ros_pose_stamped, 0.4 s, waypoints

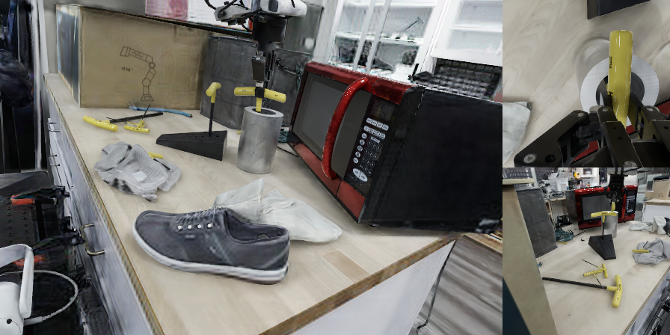R 623 -71 203, 10 4 -99, 79 60 10, 21. Camera 141 -653 306, 60 71 -37, 79 -59 17
pose: {position: {x: 0.6226, y: -0.0707, z: 0.2027}, orientation: {x: 0.446, y: 0.894, z: 0.040, w: 0.034}}
gripper: {position: 0.0210}

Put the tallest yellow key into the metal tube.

pose: {position: {x: 0.6201, y: -0.0707, z: 0.2032}, orientation: {x: 0.444, y: 0.894, z: 0.038, w: 0.038}}
gripper: {position: 0.0000}
